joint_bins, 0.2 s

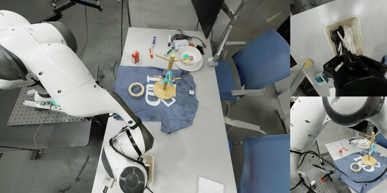R joints -20 43 -26 -100 24 134 -35, 472 -448 89, -3 3 -100, 42 91 1, 15. Camera 521 -421 856, 3 45 -89, 100 -6 0

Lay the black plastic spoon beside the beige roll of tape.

125 128 130 127 128 132 122 43
